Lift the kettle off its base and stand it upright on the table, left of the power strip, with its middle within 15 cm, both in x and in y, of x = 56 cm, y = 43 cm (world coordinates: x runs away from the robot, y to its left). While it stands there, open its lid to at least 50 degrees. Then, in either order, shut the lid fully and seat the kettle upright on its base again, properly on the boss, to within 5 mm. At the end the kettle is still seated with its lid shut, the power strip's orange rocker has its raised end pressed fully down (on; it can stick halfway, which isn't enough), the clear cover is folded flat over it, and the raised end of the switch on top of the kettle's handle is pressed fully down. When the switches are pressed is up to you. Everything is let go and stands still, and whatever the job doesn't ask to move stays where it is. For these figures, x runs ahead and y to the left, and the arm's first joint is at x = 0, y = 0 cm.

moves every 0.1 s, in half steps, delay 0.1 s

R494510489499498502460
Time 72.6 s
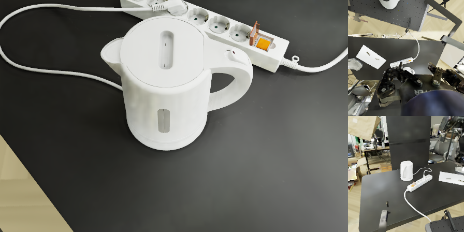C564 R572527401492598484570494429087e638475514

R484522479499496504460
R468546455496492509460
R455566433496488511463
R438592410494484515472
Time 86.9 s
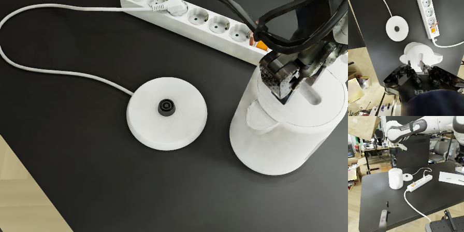C564 R532591302500600500581500559038e563510418

R496492500
R499494502
R501496503
R503498503
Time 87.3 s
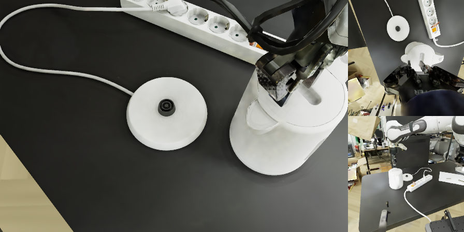C564 R531590302500600500581500559038e563510418

R503498503
R502498505
R500500504
R500500504
R500498504
R500500504
R500500504
R500498504
R500512504502500501513
R498526506502502501513
R498536506500502500510
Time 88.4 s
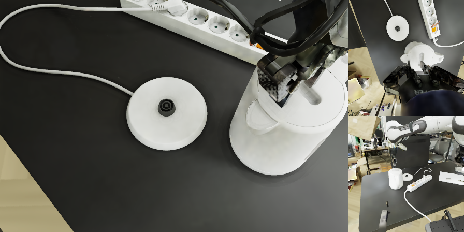C564 R532591303500600500581500559050e563510418

R497540501
R498540495
R497536490
R498528489496504499500
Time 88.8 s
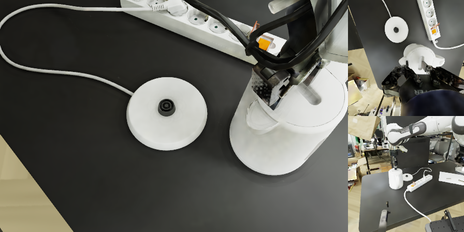C564 R531596305500600503580499559051e563511418

R499520487494504498500
R498514484494504500500
R498514484494504500500
R498514484494504500500
R498514484494504500500
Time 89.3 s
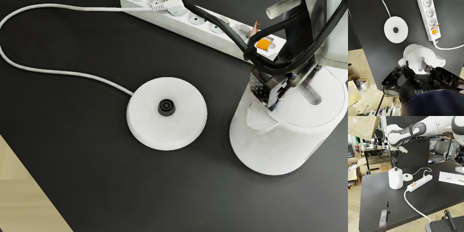C564 R531597304500600502580499559051e562511418

R498514489496504499500
R498510493
R498504495
R498502495
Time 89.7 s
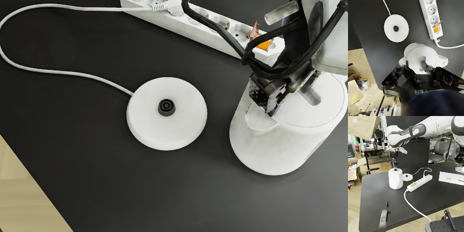C564 R531598303500600501581500558051e562511417

R498502495
R498502495
R498502495
R500502496
hold
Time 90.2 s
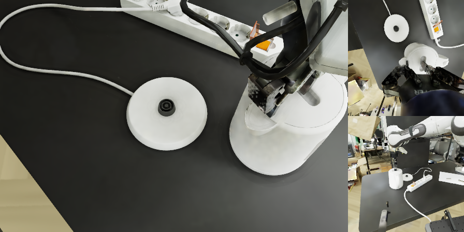C564 R531598303500600500582500558051e562512417

hold
hold
hold
hold
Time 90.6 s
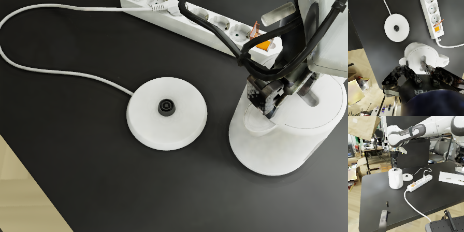C564 R531598303500600500582500558051e562512417

hold
R502502501500500500474
R500502500500500500474
R500500500500500500476
R499498497500500500483
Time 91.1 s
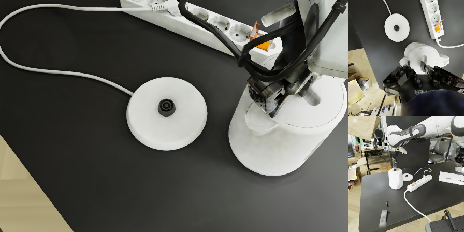C564 R531598302500600500582500558042e562512417

R503498508501498503483
R507496516500496506483
R508494523497496514490
R511490528491496522490
R513484533486498531490
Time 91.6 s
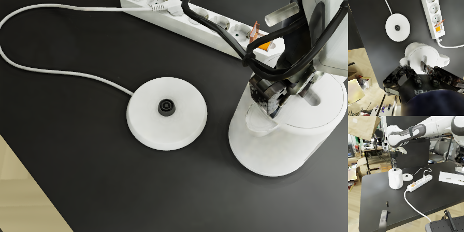C564 R531597302494600497580506560042e562508419

R513480539482500536490
R511476543478502541490
R510474547475502542490
R511474549475504544490
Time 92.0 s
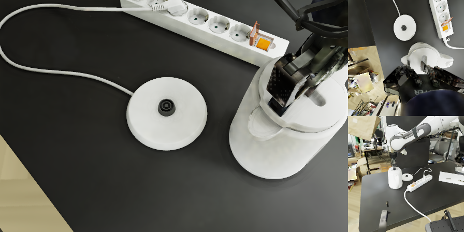C564 R532593300476596484576529558042e565497424

R508474550473504543490
R511472549471504542490
R512472547471504542490
R516474547470504540490
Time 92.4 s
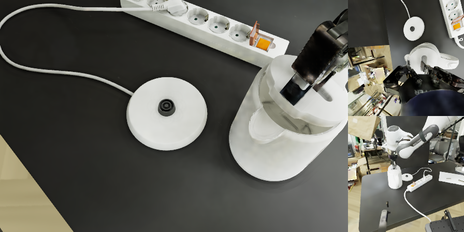C564 R533589301458586471567551553042e571489428

R521476545470504538490
R525480546470504533490
R527484547471504532490
R525488546472504528490
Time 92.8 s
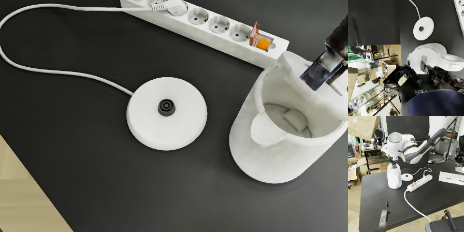C564 R537584301440567456551575543042e580483429

R523492547474504524490
R516496547476506523490
R509496549479508520490
R505498547483508517490
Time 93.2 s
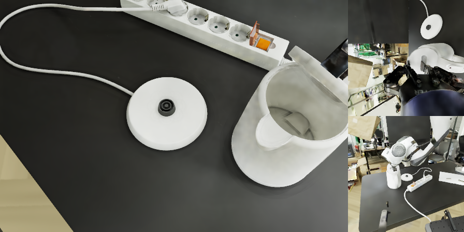C564 R540582302432551448540586533042e585480430

R502500546486508514490
R496500544488508510490
R494502543490508509490
R491500539492508505490
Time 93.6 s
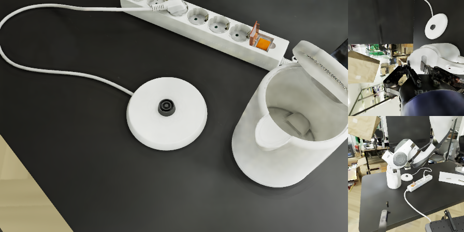C564 R541581303428543446534590527042e587480430

R488500538494506504490
R488502538496506500490
R488502536498506499490
R488502536
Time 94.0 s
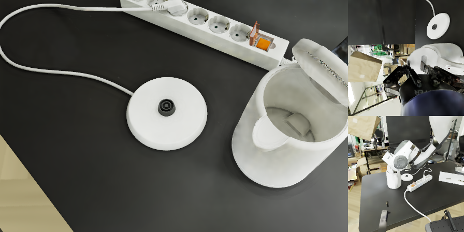C564 R540581304427541445532591525042e587480430

R488502536
R488502536
R489502534
R490502531
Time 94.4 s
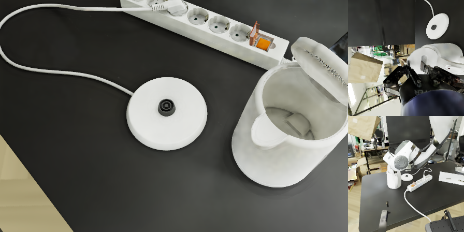C564 R540581305427541446533591523042e588479430

R490502526
R490502520
R493502512
R500500500500500500490
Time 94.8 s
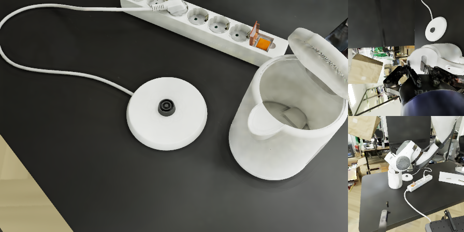C564 R540581308426541447533591523042e589478431

R500500500
hold
hold
R500500496
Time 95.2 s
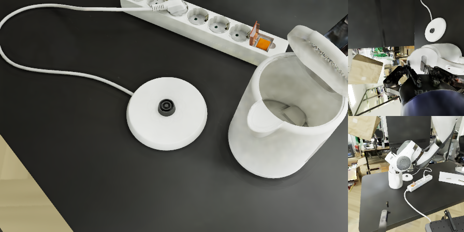C564 R540581308426541447533591523042e589478432

R500500496
R500500496
R500500496500500500514
R500500496500500500508
R485498490504500495508
R469494480504498491500
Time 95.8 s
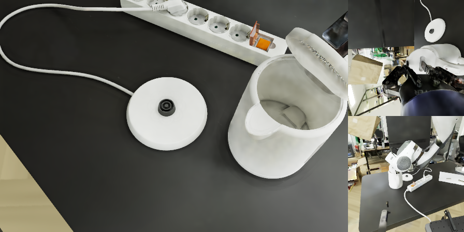C564 R539582309426541447534591524049e588478432

R465498469512498481500
R459504463517498472500
R464514454523498464500
R473522449525496458500
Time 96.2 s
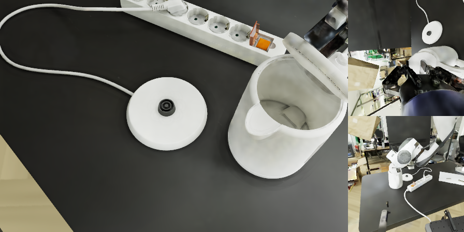C564 R534583309430553452544585530049e585479432

R482526442527494452500
R490530436528492449500
R495532434527490446500
R499532431525490445500
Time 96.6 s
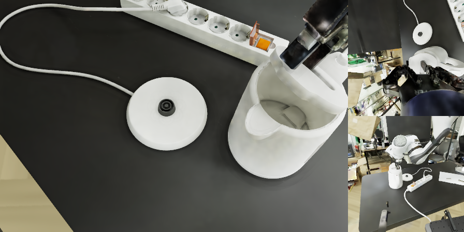C564 R531588306448578465564563544049e577483430

R497532437525490447500
R491532445525492452500
R492532454525494458500
R494528461523494462500
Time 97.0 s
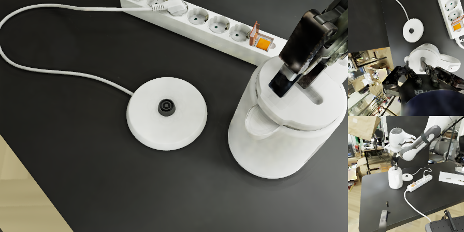C564 R531593303466591476574542552049e570490427

R497524469520496465500
R500524477519496469500
R503522482514496475500
R508522486510496480500
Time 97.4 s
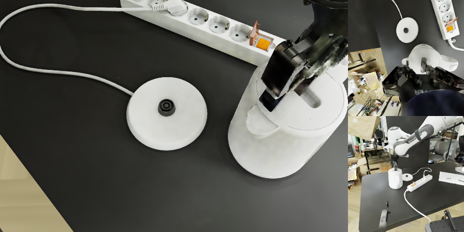C564 R530596303477596486578527556049e566497424

R509520488506496485500
R509520488502496488500
R508518490502496488500
R508518490502498490500
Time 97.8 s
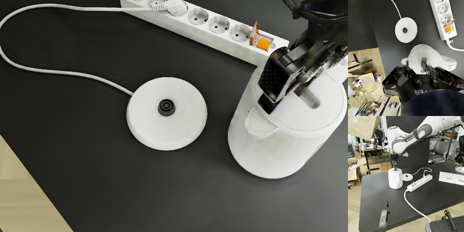C564 R530596302479597487578525557049e565498423

R509490493502498490500
R511462494502498490500
R532458527491502473500
R551454558480506458500
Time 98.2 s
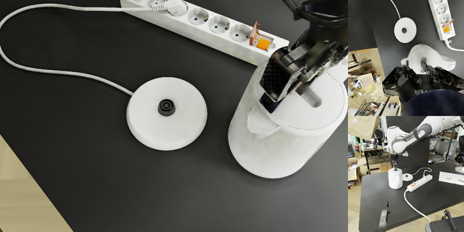C564 R532596303482598488579522557049e564496426

R562458595469508447500
R568462623465510446500
R573482633464510448500
R578504631465510452500
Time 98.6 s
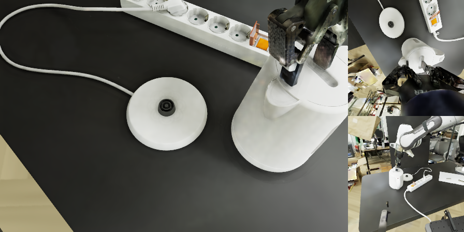C564 R540592314509595472587506549050e558489440

R573538605462508464500
R569572589464508471500
R571606572463506473500
R581636568467504470500
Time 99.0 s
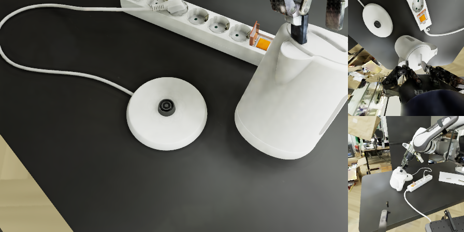C564 R542591323516584449591508541050e552484455

R585632556479498471500
R591628548493492469500
R597626537504488472500
R604624531510486474500
